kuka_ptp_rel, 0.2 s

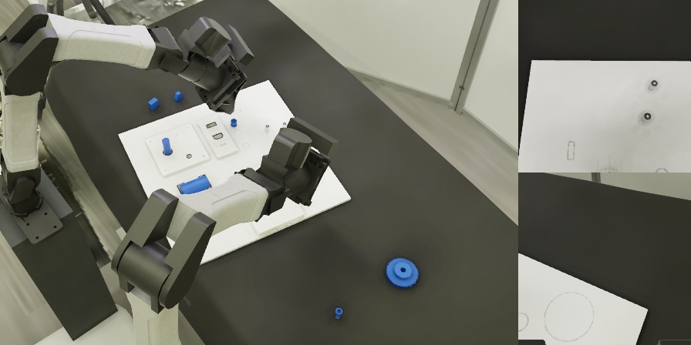R joints 16 100 62 1 3 2, 447 -124 92, 78 18 -60, 22 -97 0, 17. L joints -12 107 78 -22 0 0, 451 153 84, 62 -13 -77, -22 -98 -1, 30. Camera -62 -598 1098, 37 45 -81, 78 -63 0

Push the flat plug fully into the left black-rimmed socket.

R: PTP_REL {A1 2.76, A2 3.69, A3 4.48, A4 -0.56, A5 0.05, A6 -0.03}
R: GRIP(0.0)
L: PTP_REL {A1 2.94, A2 -2.66, A3 -2.32, A4 -1.69, A5 0.22, A6 -0.14}
